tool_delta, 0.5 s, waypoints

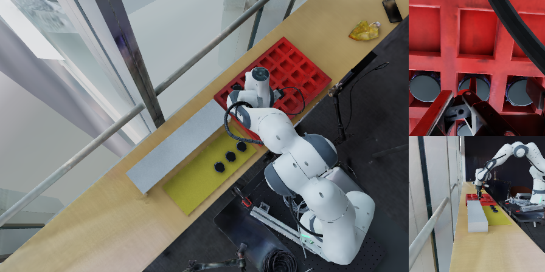R 226 1405 560, 1 100 1, -69 1 -73, 64. Camera 1466, 1 96 28, 100 -1 0

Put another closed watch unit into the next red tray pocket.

R575706495499500510499
